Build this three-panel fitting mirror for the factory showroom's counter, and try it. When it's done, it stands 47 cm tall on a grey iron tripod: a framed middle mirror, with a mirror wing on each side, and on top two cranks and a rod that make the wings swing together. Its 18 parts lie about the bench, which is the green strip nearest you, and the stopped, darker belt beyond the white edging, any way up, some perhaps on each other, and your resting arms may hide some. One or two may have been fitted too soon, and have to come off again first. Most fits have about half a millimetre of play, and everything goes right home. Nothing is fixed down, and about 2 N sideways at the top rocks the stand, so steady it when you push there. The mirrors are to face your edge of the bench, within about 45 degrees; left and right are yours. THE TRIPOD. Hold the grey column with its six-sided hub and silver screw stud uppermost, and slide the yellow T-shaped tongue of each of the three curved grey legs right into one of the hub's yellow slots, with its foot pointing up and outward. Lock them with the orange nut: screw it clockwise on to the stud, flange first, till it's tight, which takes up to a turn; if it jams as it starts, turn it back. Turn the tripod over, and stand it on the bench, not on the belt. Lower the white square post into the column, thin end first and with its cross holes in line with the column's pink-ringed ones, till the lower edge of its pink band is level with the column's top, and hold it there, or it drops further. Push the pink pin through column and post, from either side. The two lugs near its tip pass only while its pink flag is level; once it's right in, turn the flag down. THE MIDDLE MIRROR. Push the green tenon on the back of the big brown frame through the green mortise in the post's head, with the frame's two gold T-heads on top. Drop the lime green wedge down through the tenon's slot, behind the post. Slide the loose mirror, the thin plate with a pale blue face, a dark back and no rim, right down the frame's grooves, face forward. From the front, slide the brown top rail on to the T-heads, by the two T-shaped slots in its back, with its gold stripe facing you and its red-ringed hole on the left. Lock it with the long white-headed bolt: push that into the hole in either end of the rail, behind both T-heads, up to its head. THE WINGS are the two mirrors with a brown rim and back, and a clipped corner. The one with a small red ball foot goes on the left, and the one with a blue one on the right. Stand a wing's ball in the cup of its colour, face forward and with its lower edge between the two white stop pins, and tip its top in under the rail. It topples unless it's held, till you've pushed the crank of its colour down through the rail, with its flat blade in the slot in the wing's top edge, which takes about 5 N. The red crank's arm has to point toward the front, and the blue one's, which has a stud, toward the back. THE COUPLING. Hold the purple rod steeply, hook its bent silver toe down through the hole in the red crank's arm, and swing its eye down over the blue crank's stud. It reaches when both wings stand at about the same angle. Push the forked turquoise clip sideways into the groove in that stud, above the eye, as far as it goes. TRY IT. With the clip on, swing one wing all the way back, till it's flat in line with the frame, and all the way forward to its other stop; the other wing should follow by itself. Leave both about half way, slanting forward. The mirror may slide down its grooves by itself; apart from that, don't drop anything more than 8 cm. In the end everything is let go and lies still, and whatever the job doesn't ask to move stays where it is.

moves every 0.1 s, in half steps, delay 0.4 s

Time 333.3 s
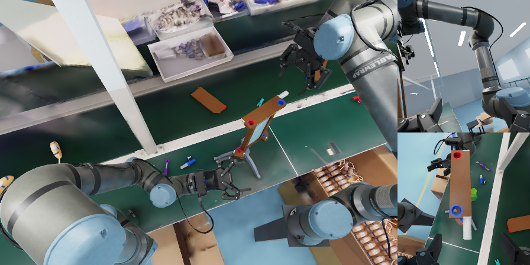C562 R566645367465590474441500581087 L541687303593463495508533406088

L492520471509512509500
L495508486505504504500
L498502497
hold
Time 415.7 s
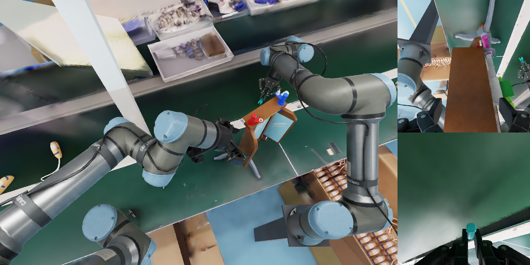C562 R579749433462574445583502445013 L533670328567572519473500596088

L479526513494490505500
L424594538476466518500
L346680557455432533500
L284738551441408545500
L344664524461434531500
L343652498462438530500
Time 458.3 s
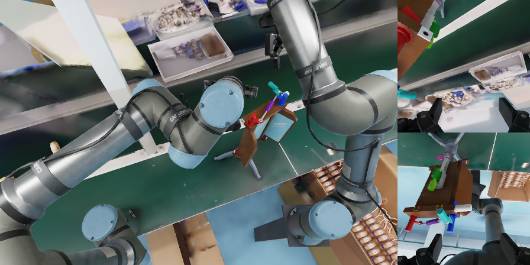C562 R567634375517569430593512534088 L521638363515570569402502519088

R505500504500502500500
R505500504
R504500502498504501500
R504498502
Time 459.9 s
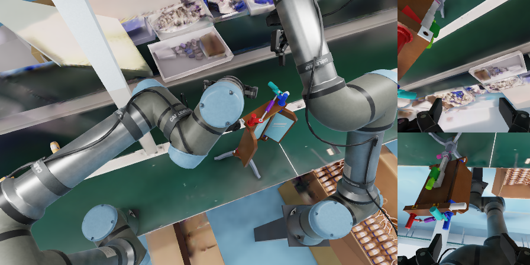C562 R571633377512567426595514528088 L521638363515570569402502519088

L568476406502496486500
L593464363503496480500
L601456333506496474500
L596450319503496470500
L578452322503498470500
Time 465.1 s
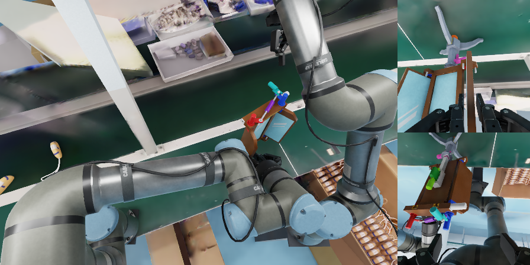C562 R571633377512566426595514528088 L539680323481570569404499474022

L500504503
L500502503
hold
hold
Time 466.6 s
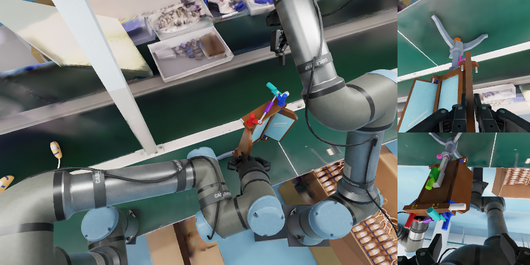C562 R571633377512566426595514528088 L534681324506570571400499510015

L481498509500544500500
L483498510500542500500
L488498507500528500500
L489498505500524500500
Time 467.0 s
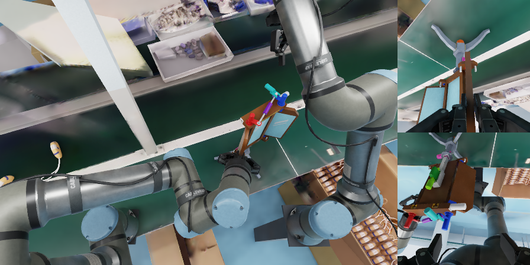C562 R571633377512566426595514528088 L531681325525571566407498537015

L490498507500524500500
L487498509500528500500
L490498507500526500500
L492498506500524500500
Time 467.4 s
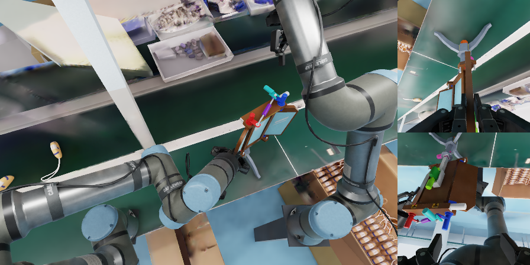C562 R571633377512566426595514528088 L528681326538571560416499555015

L493498508500524500500
L493498508500520500500
L493500508500518500500
L494500505500516500500
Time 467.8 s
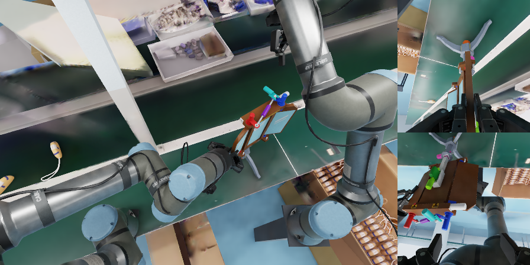C562 R571633377512566426595514528088 L526681327547571552427498568015

L494500505500516500500
L495498504500514500500
L496500505500512500500
L496500505500512500500
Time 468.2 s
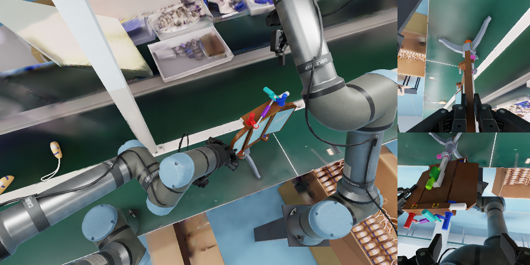C562 R571633377512566426595514528088 L525681329553571546436498576015

L497500502500510500500
L497500502500510500500
L497500502500508500500
L496500505500510500500
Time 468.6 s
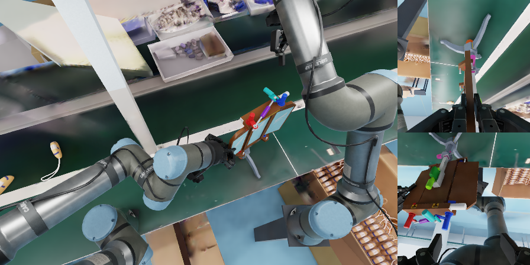C562 R571633377512566426595514528088 L525680330557571542442498582015

L498498504500510500500
L498500504500512500500
L498500504500510500500
L496498505500510500500
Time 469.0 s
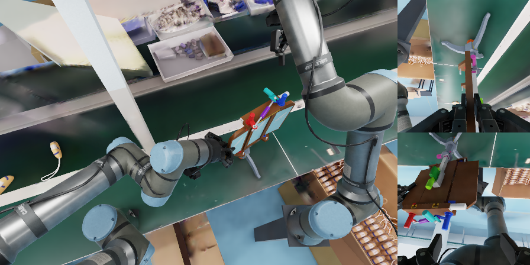C562 R571633377512566426595514528088 L524680330559571538447498585015

L496498505500510500500
L497498502500508500500
L500496503
hold
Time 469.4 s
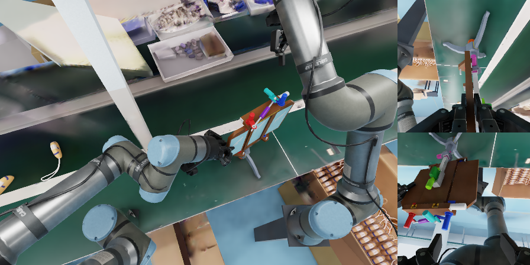C562 R571633377512566426595514528088 L524681331562571534453499588015

hold
hold
hold
hold
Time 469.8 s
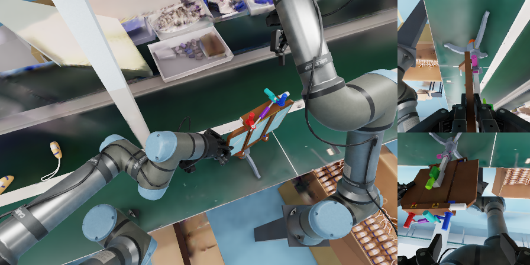C562 R571633377512566426595514528088 L523681331563571532456499590015

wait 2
L504500492500484500500
L508500487500468500500
L513502481500454500500
L511504482500454500500
L514502482502454499500
L515500484502454499500
L518502484500454500500
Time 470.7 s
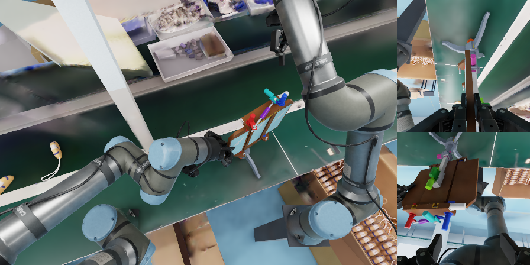C562 R571633377512566426595514528088 L524680330557571541442499582015

L518502484500454500500
L518502487500454500500
L519502489500454500500
L520502490500454500500
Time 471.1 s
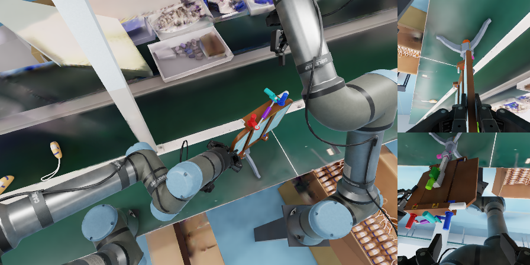C562 R571633377512566426595514528088 L527680327543570557421498561015

L520504490500454500500
L521502492502454499500
L520502493502456499500
L521502495500456500500
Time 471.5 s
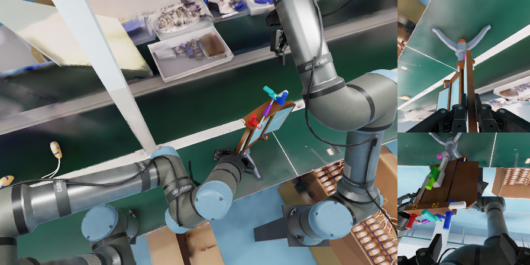C562 R571633377512566426595514528088 L530680325525571567407498536015

L520502497500456500500
L516502498500470500500
L514502499502474499500
L512504499500474500500
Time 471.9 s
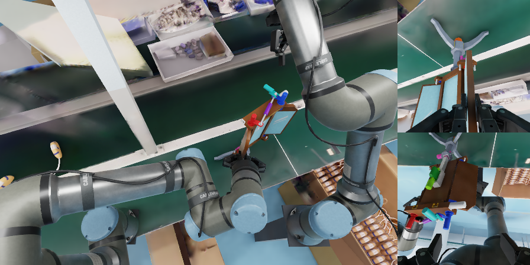C562 R571633377512566426595514528088 L534680324505570571400499509015

L514502499500470500500
L511502502500472500500
L511502502500476500500
L511502502500476500500
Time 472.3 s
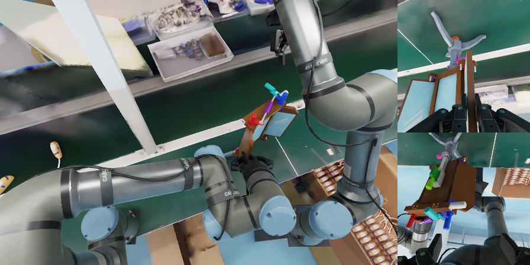C562 R571633377512566426595514528088 L537680324491570571401499489015

L510504500500480500500
L508502501500480500500
L508502501500482500500
L508502501500484500500
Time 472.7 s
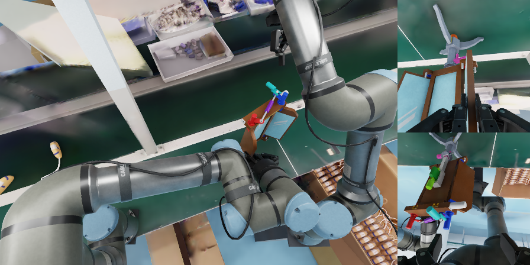C562 R571633377512566426595514528088 L539680325480570569404499473015

L507504502500486500500
L506504501500486500500
L506502501500488500500
L504502499500490500500
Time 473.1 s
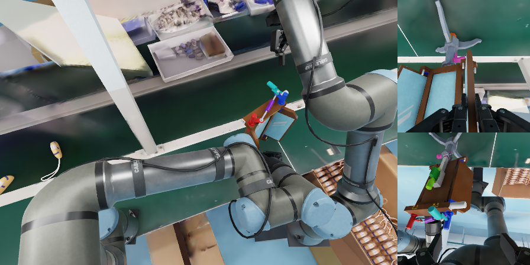C562 R571633377512566426595514528088 L540680325472570566408499462015

L504502502500492500500
L504504502500490500500
L504504502500490500500
L504502502500488500500
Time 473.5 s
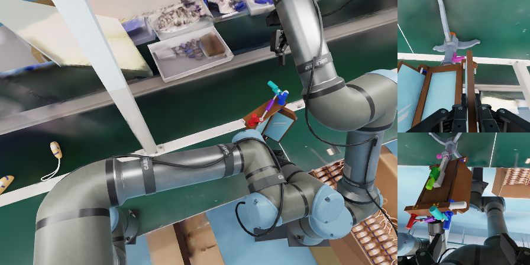C562 R571633377512566426595514528088 L541680325467570564411499455015

L504502502500488500500
L504502502500488500500
L504504502500490500500
L504504502500490500500
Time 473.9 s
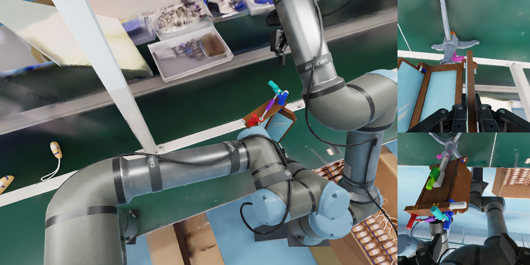C562 R571633377512566426595514528088 L542680326464570562414500450015

L504504502500492500500
hold
hold
hold
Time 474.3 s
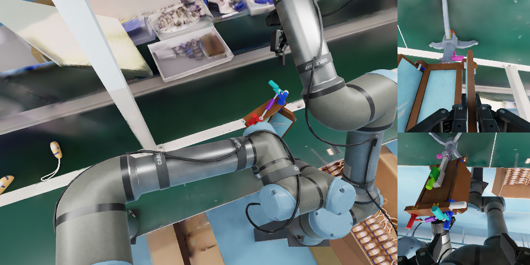C562 R571633377512566426595514528088 L542680326460570559417500444015

hold
L495502496498514501500
L489502491498530501500
L482498489498544501500
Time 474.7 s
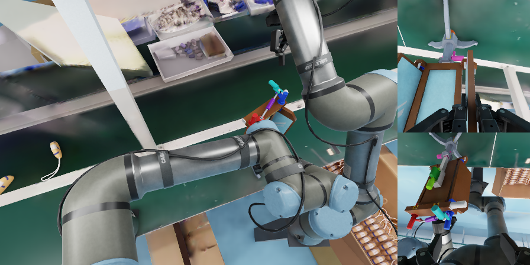C562 R571633377512566426595514528088 L543680326459570559418500442015

L480496490500546500500
L479496491500544500500
L480498493500542500500
L486496495500528500500
L488498497500526500500
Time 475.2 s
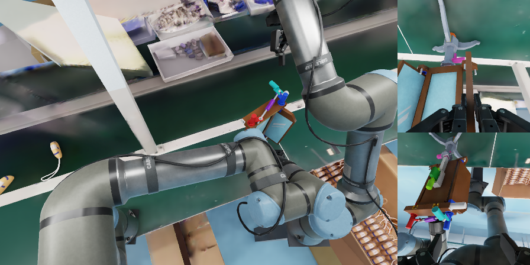C562 R571633377512566426595514528088 L541681325472570565408499461015

L488498497500526500500
L485500496500530500500
L486498498500526500500
L487498499500524500500
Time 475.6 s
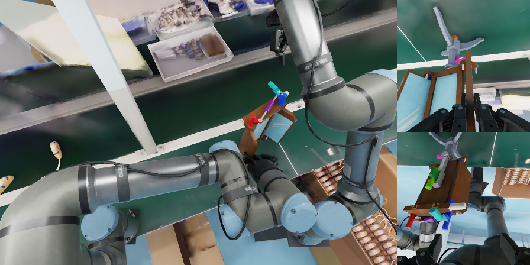C562 R571633377512566426595514528088 L538681324486570570402499481015

L486498498500524500500
L489498498500522500500
L489500498500518500500
L493500500501516502500
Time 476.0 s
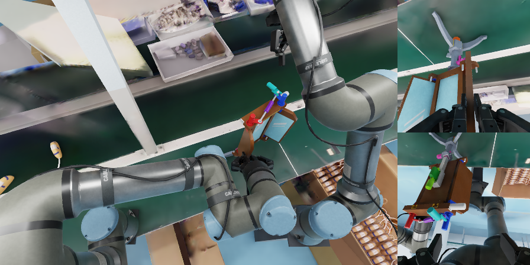C562 R571633377512566426595514528088 L536681324498570571400499498015

L492500499501516502500
L493498500500514500500
L492498499498512501500
L493498500500512500500
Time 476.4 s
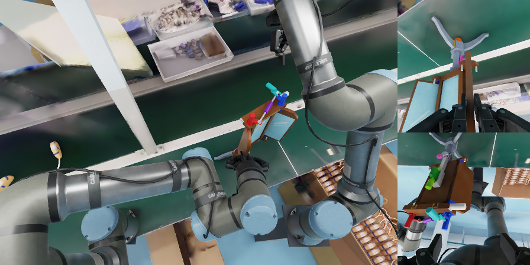C562 R571633377512566426595514528088 L534681324507570571401499510015

L494500499500510500500
L494500499500510500500
L496500501498508501500
L493500500500510500500
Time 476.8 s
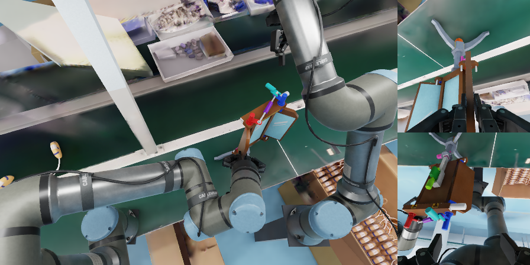C562 R571633377512566426595514528088 L533681324512570570402498518015

L494500502500510500500
L494500499500512500500
L494498499500512500500
L493498500500512500500
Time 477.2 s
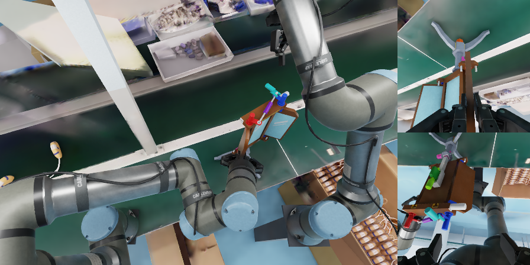C562 R571633377512566426595514528088 L532681325516570569403499524015

L493498500500510500500
L496500501500508500500
hold
hold
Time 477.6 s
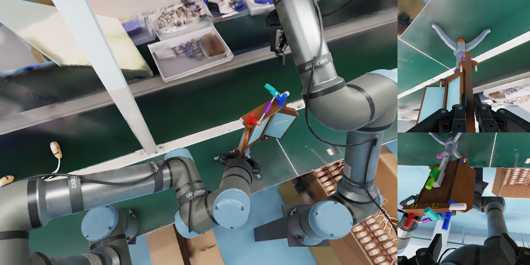C562 R571633377512566426595514528088 L531681325521570568405499531015

hold
hold
L499500498500500500512
L499500498500500500512
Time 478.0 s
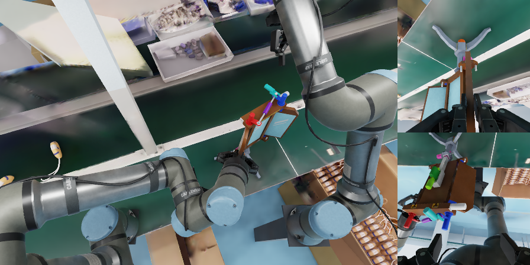C562 R571633377512566426595514528088 L531681325524570567406499534015

L500500500500500500511
hold
hold
hold
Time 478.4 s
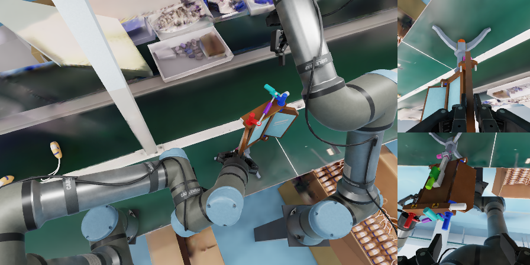C562 R571633377512566426595514528088 L531681325524570567406499534025

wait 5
L497492492
L495482484
L492474476
L492472476
L492478479
L493476480500500500540
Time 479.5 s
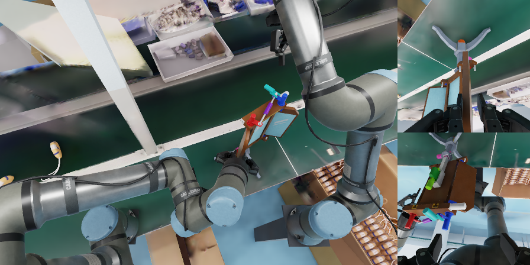C562 R571633377512566426595514528088 L530680324523570567406499534026

L492476479500500500540
L492472476500500500540
L493478480500500500540
L494478482500500500538
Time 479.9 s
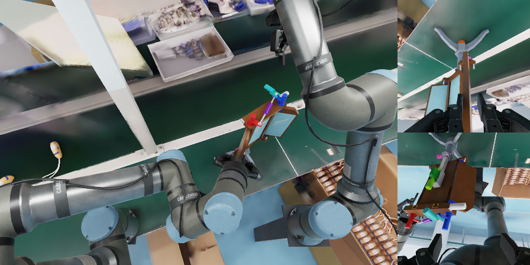C562 R571633377512566426595514528088 L529676320523570567406498534026

L493478480500500500526
L492474476502500499515
L493478480
L497486490
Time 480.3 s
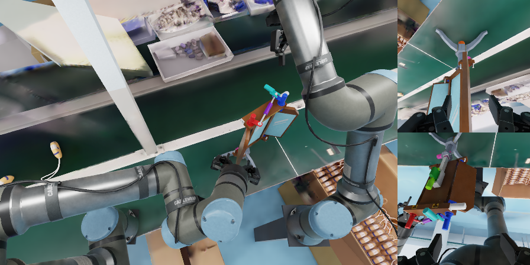C562 R571633377512566426595514528088 L528672316523571567406498534073

L499494496
hold
hold
hold
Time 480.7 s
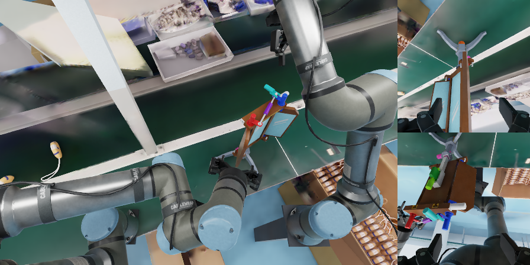C562 R571633377512566426595514528088 L527669313523570567406498534088

hold
hold
hold
hold
